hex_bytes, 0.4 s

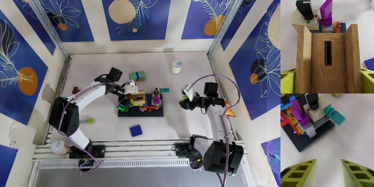R 231 804 425, -54 69 48, 67 0 75, 31. L -55 810 448, 70 71 0, 0 0 -100, 74. Camera 949, -2 86 51, 100 2 0

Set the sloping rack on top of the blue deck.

800800800800800800A9B7EF7F67E280A7FE7F800E
